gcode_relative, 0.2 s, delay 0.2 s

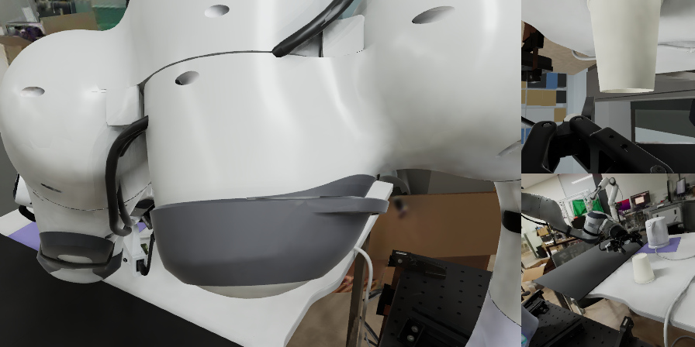R 479 -156 126, -49 -75 -45, 83 -56 2, 88. Camera 116 439 529, 39 -82 -42, -90 -43 0

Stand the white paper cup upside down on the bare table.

G91 G1 X-0.2 Y-0.8 Z-1.6 A-0.1 B0.2 C0.0 S88.1
